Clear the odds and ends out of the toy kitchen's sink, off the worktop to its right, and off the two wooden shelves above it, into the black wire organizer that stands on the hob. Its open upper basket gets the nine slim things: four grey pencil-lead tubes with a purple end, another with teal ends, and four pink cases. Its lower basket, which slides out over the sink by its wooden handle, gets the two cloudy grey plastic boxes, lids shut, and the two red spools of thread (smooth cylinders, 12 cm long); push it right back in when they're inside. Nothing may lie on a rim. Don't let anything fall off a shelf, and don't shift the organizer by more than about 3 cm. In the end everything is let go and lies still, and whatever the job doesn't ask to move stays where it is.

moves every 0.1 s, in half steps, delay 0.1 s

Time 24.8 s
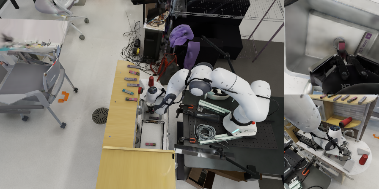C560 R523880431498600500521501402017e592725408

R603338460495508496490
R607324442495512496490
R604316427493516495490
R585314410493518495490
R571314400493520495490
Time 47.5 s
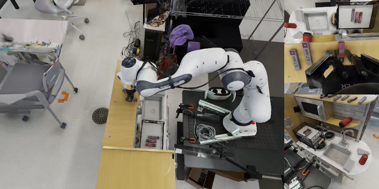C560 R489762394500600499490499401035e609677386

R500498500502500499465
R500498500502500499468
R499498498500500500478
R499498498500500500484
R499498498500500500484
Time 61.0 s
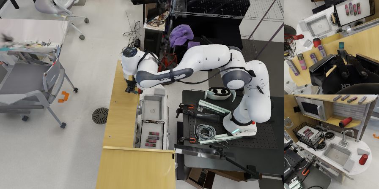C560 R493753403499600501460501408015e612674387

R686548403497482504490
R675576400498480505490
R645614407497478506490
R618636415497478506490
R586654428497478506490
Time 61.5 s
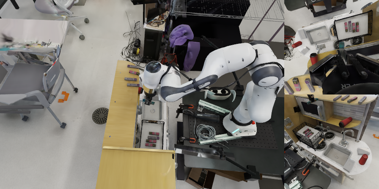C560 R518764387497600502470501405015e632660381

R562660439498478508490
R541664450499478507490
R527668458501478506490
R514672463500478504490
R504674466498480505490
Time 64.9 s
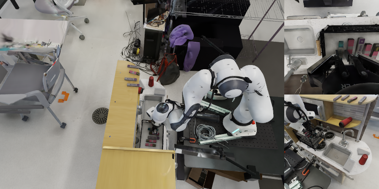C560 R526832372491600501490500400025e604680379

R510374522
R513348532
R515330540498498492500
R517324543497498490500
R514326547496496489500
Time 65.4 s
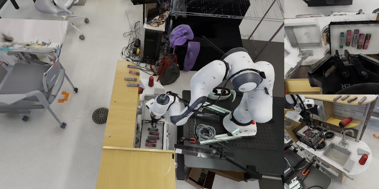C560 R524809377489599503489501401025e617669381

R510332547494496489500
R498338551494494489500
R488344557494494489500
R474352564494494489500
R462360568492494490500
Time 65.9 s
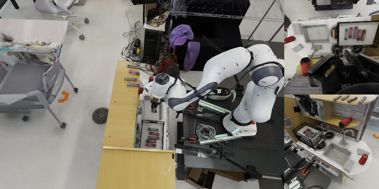C560 R523781387493600503488503401025e633660381

R445376578492494489500
R431390586492494489500
R409412593490494490500
R390432594490494490500
R376458586490494490500
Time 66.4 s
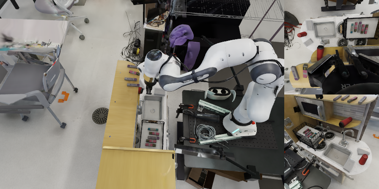C560 R514754406496600505488504401025e632661384

R369476578489494492500
R379496562489494492500
R391508550490492494500
R420522532493492495500
R445532521493492495500
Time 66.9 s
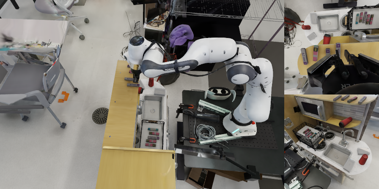C560 R496749419498600503488503401025e615672391

R467526511493494495500
R482514505494494497500
R490504503495494496500
R494498501495492496500
R496498500495492496500
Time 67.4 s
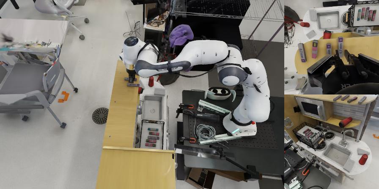C560 R491753421499600502488502401025e609678393

R496502500495492496500
R496504500495494498500
R495504498
R496502497
R498498496
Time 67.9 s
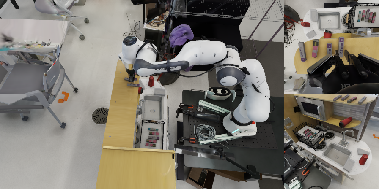C560 R490753422500600501491501400025e608679394

R499496494
R502496495
R502498495
R503500496
hold
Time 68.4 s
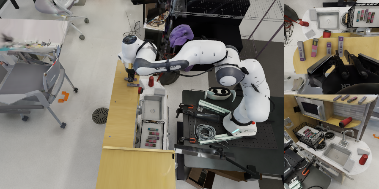C560 R490753421500600499491499400025e608680394

hold
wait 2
R508512498502500499511
R511524496502502499511
R513538495502502499509
R511546494
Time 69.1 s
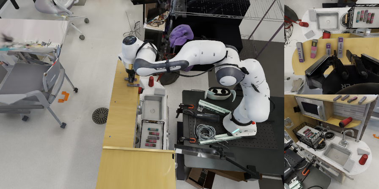C560 R491754421501600499491499400036e608680394

R505542497
R502536499
R501522502
R499510503
R497504504503502505500
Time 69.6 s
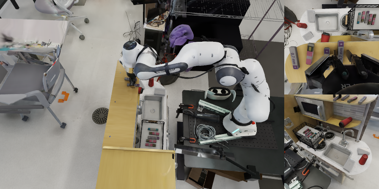C560 R492761420502600499492499400037e608680394

R497500504503502505500
R497500504503502505500
hold
hold
R504498503
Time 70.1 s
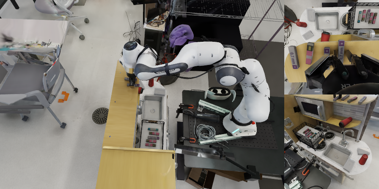C560 R491762420501600499492499400037e608680394

R505496502
R503498501
R501498502
hold
hold
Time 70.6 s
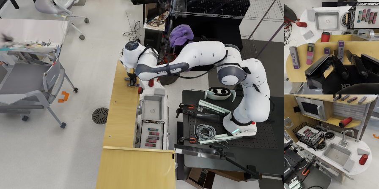C560 R492761420500600499491499400037e609678394

hold
R499502503502500499463
R499502503502500499463
R499502503502500499466
R499502503502500499476
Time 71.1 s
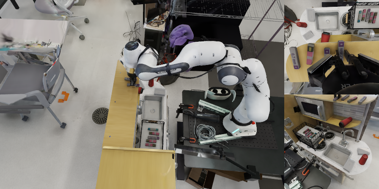C560 R492761420500600499491499400021e609678394

R498502501502500499483
R498502501500500500483
R498502501500500500483
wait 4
R500484500
R501464497
R525452479
R550444459
R589450422
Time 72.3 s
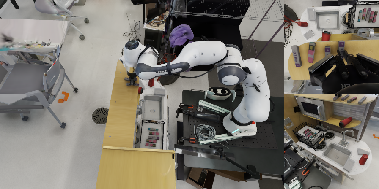C560 R492759420499600500491500400017e611677393

R621460393498502496490
R632480366496506497490
R633494350494510501490
R621518343492514502490
R613534343490516503490
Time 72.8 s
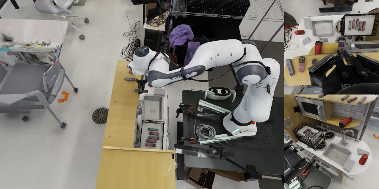C560 R507754401501600500488500401017e623665386

R593560349490516503490
R576576356491516505490
R557596366493516504490
R544610376492516502490
R530622388490516503490
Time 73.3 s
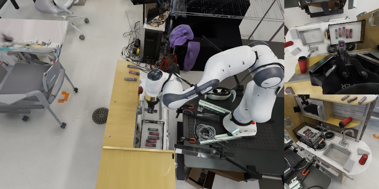C560 R520768375499600497479497402017e632660379

R518630399490516503490
R508642409489516501490
R501650418489516501490
R495654428489516501490
R491658434492514502490
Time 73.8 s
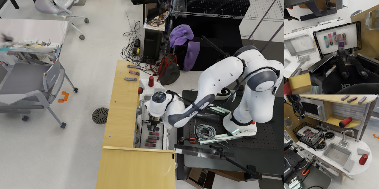C560 R524794358497600493470493405017e624665377

R489650442494510501490
R487642450497506499490
R484620463
R478600473
R478574485
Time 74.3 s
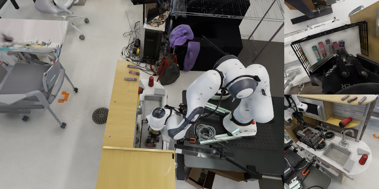C560 R525821348497599490466490407017e609676375

R479556491
R479532495
R482514496
R485502497
R486496496
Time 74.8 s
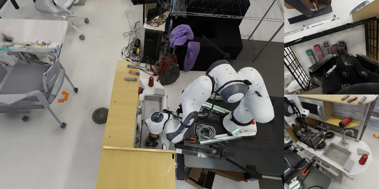C560 R524831347498599490465490407017e603683374

R488496495
R491498496
R492498498
R495500498
hold
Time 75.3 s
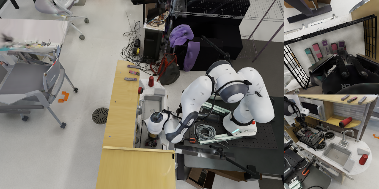C560 R522830347497599490465490407017e603683374

hold
hold
hold
hold
hold
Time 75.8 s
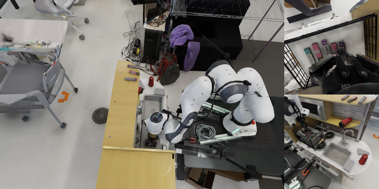C560 R522830347497599490465490407017e602683374

hold
R503498501500500500514
R503498501500500500510
R504484503500500500510
R504472503
R504438516
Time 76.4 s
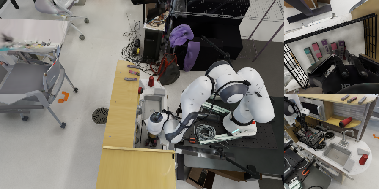C560 R522830347496599490465490407027e603683374

R506404528
R509368550
R513342566
R521332575499494498500
R525330580499488498500
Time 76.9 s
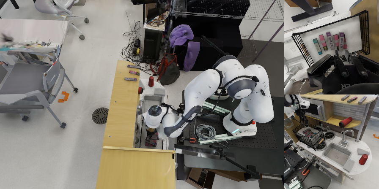C560 R518814354496600492464491407027e610675376

R525336584501486497500
R524344585501484497500
R516354592498484496500
R507362596498484496500
R493372604498484496500
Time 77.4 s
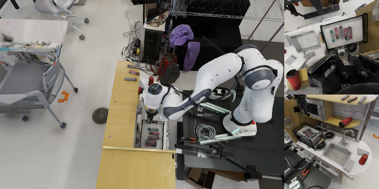C560 R519784372497600496469496405027e625664380

R483380612499484498500
R470394617499482498500
R460404622499482498500
R445420628499482498500
R431432633499482498500
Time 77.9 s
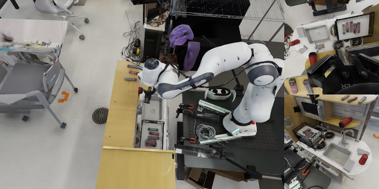C560 R514762395499600499475499403027e629662384

R414450636501482497500
R401462636501480497500
R393474622498484496500
R388482611496488497500
R396492593496490497500
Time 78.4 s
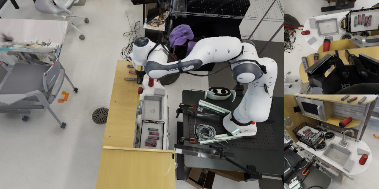C560 R502750420500600501481501402027e619669391

R404500579496490500500
R425516555496492500500
R445528537496492502500
R464524522496492502500
R477514512496492502500
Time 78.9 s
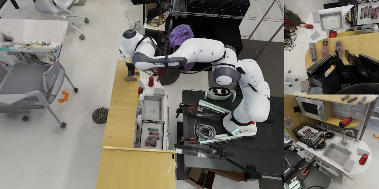C560 R490752431501600501482501402027e606683397

R486504508496492502500
R491498505496492502500
R493498504496492502500
R495500503496492500500
R495502503496494500500
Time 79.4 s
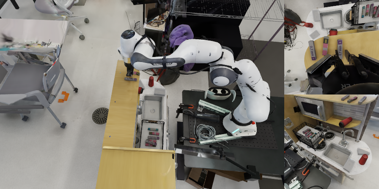C560 R488752432500600501483501401027e604686398

R496504502
R496504500
R498502496
R498498492
R500498491
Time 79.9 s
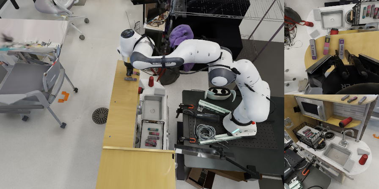C560 R488753433501600501486501401027e603687398

R501498493
hold
hold
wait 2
R502512499502498499509
R499524498502498499509
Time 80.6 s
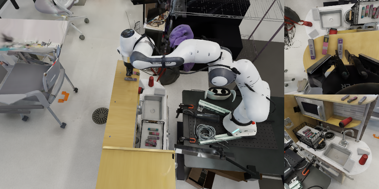C560 R487753433500600499486499401028e603687399

R498538496502496499507
R496550497
R496548500
R493544504
R493528504
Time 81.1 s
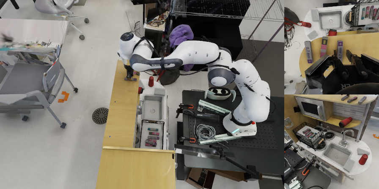C560 R488759432502600498487499401036e602688399

R493516504503498505500
R494508506503498505500
R494504506503498505500
R496504505
R496504505
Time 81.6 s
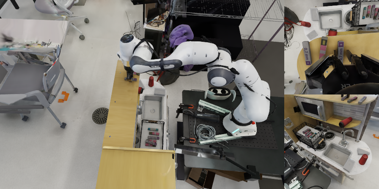C560 R487761432502600498487499401036e602688399

R499504503
hold
R505496502
R505494502
R504494500
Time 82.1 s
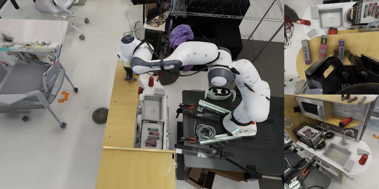C560 R487762432500600499487499401036e603688399

R503496501
hold
hold
R499504503
R499502503
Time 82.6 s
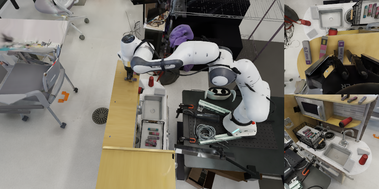C560 R487761432500600499488499401036e603687399

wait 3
R496502502502500499464
R498502501502500499464
R498502501500500500467
R497502499500502500477
R497502499500502500483
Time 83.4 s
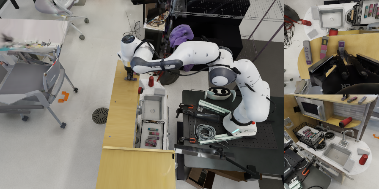C560 R488761432500600500488500401018e603687399

R497502499500502500483
R497502499500502500483
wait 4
R499482498
R501464497
R525452479
R554444461
R598448433
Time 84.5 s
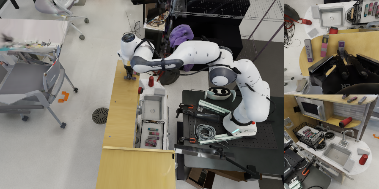C560 R487759432499600500487500401018e605685398

R632452408
R648466383499504498490
R657478366497508499490
R651498351497510499490
R641514346497512499490
